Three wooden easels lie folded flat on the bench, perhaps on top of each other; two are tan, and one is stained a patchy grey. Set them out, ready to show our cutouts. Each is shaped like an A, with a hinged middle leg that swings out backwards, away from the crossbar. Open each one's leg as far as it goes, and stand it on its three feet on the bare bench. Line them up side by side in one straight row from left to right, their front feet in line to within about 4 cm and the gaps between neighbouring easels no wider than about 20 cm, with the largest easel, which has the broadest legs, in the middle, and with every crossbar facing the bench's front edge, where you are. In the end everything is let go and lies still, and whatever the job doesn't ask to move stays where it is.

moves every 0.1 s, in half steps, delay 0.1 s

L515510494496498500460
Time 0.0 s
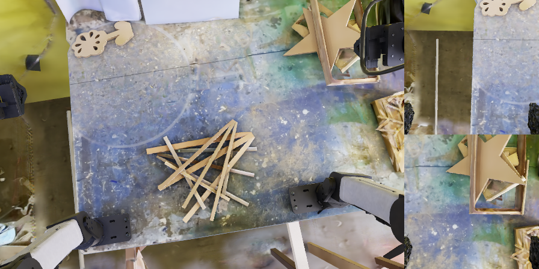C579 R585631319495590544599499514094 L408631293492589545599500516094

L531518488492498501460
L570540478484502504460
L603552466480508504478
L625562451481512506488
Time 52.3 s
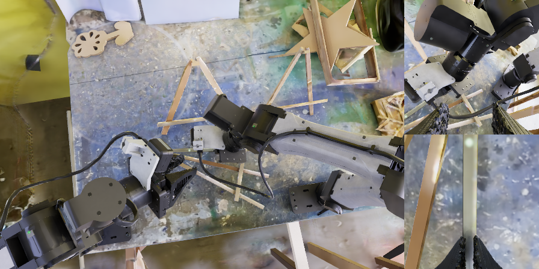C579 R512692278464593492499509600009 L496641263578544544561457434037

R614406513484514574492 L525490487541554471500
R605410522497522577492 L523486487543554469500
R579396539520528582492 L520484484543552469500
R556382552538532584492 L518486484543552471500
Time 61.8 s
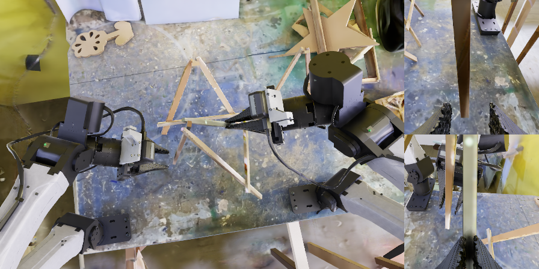C579 R512637281406532491488493599009 L481663267588547493499488401033

R472492550504536502492 L440462487489494507500
R446496569501560506492 L439454481487486510500
R427498579497580510492 L439446479487478514500
R413506581494592517492 L443438474492472517500
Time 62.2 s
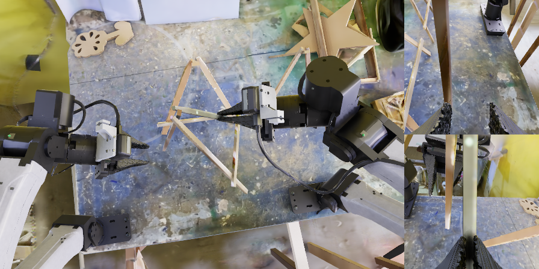C579 R506636285405530504501489599009 L472655269588548500506488401033

R411504585495602523492 L444432472496468519500
R415510580495606523492 L451430474496462521500
R418508572497610523492 L455434477492456521500
R413508565501612524492 L458432483492452521500
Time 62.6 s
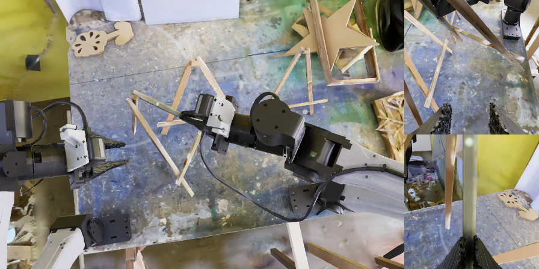C579 R488644287411530534533492594009 L464642268583552519524497403033

R404494557503616528492 L456432489494446521500
R394480555514616535492 L452432500497442523500
R395482550520614534492 L448432506501438522500
R417502552529608525492 L445436510501436522500
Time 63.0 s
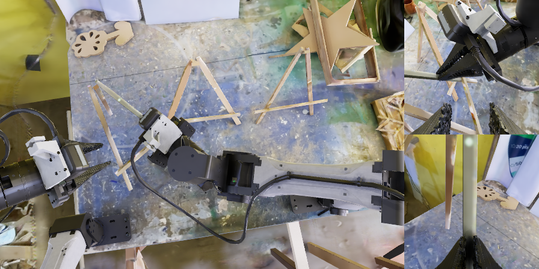C579 R466653289433528568569490572009 L459627266572556541546507411033

R440524551534602512492 L445440514502434520500
R471538544530584502492 L459454513505444511500
R490548533528568495492 L472466515509452505500
R508540517519546492492 L481484512506466503500
